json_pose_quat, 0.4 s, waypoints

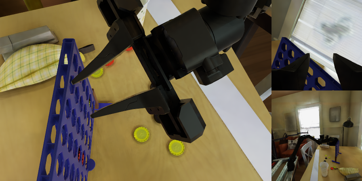R 600 103 286, 99 -15 4, -15 -88 46, 36. Camera 645 225 532, -30 -34 -89, -75 67 0
{"arm": {"position": [0.600, 0.103, 0.286], "rotation": [0.221, 0.683, 0.113, 0.687], "gripper": 0.036}}

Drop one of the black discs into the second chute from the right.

{"arm": {"position": [0.596, 0.106, 0.289], "rotation": [0.215, 0.693, 0.115, 0.678]}}
